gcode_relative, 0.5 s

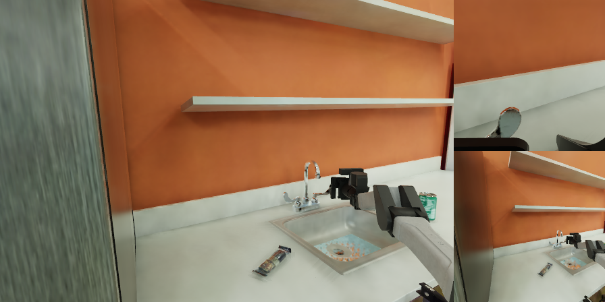R 650 -417 69, 91 -41 0, -41 -91 -1, 72. Camera -107 444 431, 92 -36 -13, -37 -93 -4

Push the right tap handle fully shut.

G91 G1 X4.7 Y4.3 Z-0.8 A-0.5 B-0.7 C-0.6 S71.9
